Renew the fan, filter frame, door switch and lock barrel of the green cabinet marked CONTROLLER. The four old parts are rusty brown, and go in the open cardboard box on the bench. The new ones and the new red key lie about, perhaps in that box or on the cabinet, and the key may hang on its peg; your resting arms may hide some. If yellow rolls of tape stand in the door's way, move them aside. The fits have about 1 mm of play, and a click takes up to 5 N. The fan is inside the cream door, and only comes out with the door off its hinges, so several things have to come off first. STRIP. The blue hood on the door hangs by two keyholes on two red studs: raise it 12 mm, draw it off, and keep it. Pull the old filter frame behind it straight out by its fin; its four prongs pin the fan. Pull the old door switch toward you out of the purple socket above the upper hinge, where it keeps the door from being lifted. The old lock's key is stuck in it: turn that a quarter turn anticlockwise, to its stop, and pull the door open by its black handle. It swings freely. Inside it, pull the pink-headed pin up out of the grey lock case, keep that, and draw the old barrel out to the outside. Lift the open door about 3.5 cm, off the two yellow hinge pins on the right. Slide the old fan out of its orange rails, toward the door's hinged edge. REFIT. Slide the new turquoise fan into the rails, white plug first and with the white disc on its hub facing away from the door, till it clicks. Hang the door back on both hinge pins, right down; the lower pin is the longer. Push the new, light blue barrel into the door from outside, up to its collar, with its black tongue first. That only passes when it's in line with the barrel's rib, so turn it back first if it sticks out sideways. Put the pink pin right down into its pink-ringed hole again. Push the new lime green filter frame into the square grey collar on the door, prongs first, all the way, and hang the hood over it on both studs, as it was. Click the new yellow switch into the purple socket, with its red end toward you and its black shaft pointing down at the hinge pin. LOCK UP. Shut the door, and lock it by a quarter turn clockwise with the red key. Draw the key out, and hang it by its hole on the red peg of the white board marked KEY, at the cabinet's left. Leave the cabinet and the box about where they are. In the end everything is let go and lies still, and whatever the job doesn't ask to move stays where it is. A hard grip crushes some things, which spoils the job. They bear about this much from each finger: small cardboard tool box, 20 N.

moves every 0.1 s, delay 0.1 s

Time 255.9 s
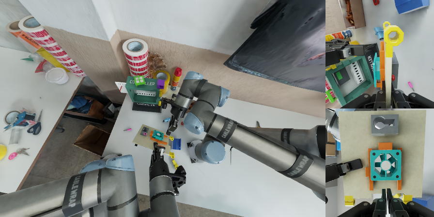C567 R514636265470565430513575564005 L497633252488569571470565431007

R506539537518493517500
R510552550526490522500
R516562560533487526500
R523567567538485527496
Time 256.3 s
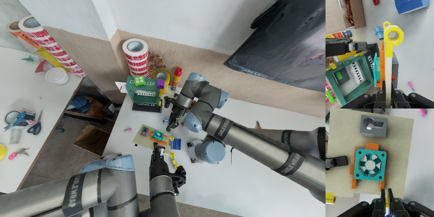C567 R515646275464570439498565576020 L497633252488569571470565431007

R531569570542483526486
R537566569544483523486
R541560563543483519486
R541552555540484514493
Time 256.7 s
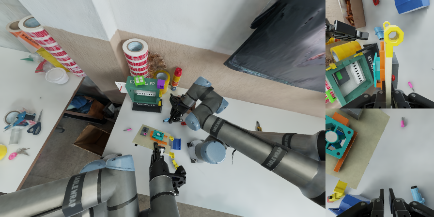C567 R522662292454579459475532591005 L497633252488569571470565431007

R538542545534487510500
R530530532526490506500
R520520520517494504500
R512511511510496502500
